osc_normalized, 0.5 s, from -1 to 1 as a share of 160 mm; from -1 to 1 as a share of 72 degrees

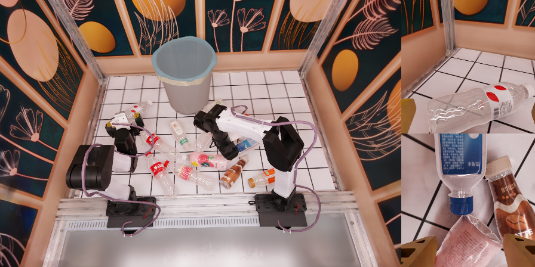R 207 -100 96, -4 -27 -96, -87 -47 17, 55. L 356 349 139, 94 32 -13, 32 -95 2, 98. Camera -188 -1 952, 49 1 -87, -2 -100 -3

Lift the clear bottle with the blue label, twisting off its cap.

[-0.016, -0.066, -0.233, 0.001, 0.000, 0.004, -0.12, 0.000, 0.000, 0.000, 0.000, 0.000, 0.000, -1.00]
